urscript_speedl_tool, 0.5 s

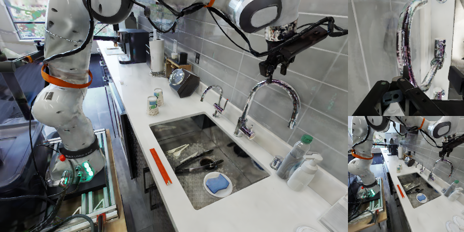R 413 234 640, 39 90 18, -85 43 -31, 61. Camera 811, 3 57 82, 100 -5 0

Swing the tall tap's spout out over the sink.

speedl(in_tool([-0.002, -0.028, 0.010, 0.00, 0.00, 0.00]), a=5)
rq_move(82)
